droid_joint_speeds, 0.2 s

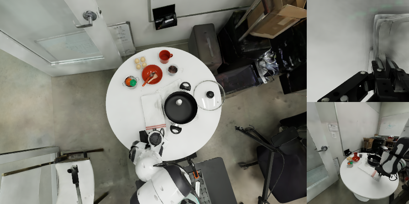R joints 23 44 -4 -135 49 177 67, 425 66 30, -1 -1 -100, 99 -12 -1, 9. Camera 470 65 1287, 17 -4 -99, -27 -96 -1

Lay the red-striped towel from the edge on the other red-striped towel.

[0.02, 0.01, -0.01, 0.01, 0.06, -0.01, -0.05, 1.00]
